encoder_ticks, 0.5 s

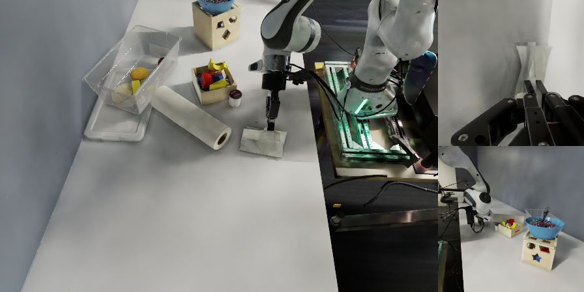R joints 9 -4 8 -156 80 135 -53, 354 237 39, 0 72 -69, -2 69 72, 8. Camera 483 817 771, 4 -56 -83, -100 -6 0
2149,2005,2140,272,2962,3585,1448,8

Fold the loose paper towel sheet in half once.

2147,2025,2131,285,2955,3578,1446,0
